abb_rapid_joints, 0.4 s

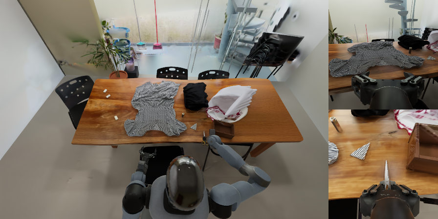R joints -15 33 -33 95 101 -35 43, 581 -307 4, 53 -1 -85, -1 -100 0, 15. L joints 99 -81 -34 -128 -8 14 7, 415 203 97, 95 -15 -28, -16 -99 0, 103. Camera -100 76 1274, 62 2 -78, 6 -100 2
T_ROB_R: MoveAbsJ [-14.7,33.1,-33.5,94.6,100.8,-35.3,43.1], vmax, fine, tool0;
T_ROB_R: g_MoveTo 15.3;
T_ROB_L: MoveAbsJ [98.8,-81.1,-34.4,-128.4,-7.8,14.4,7.3], vmax, fine, tool0;
T_ROB_L: g_MoveTo 103.2;

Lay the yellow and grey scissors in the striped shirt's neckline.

T_ROB_R: MoveAbsJ [-13.7,32.6,-32.9,95.7,102.4,-36.4,44.4], vmax, fine, tool0;
T_ROB_R: g_MoveTo 0.0;
